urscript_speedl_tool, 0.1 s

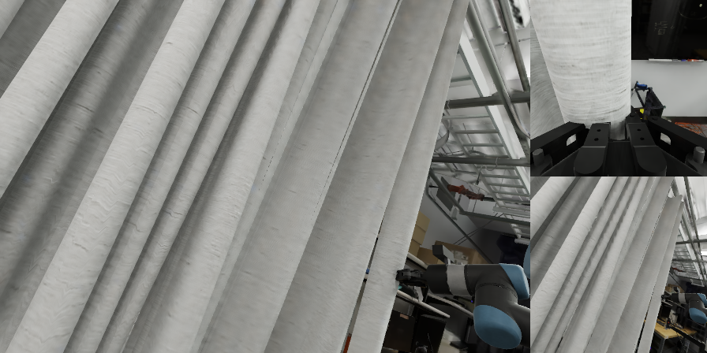R 374 -57 914, -63 33 70, 74 -2 67, 7. Camera 471, -9 -20 98, 92 -40 0

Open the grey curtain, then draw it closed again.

speedl(in_tool([-0.004, 0.024, -0.001, -0.05, 0.01, 0.05]), a=5)
rq_move(254)
